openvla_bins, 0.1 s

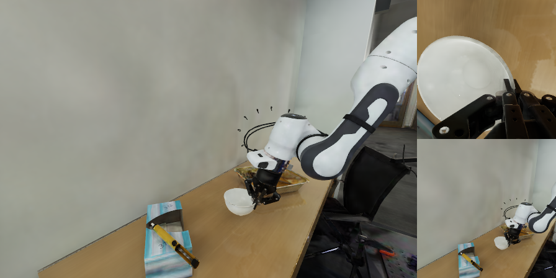R 169 241 649, -24 90 38, 80 40 -45, 5. Camera 475, 1 -97 -23

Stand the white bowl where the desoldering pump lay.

128 128 128 128 128 128 0
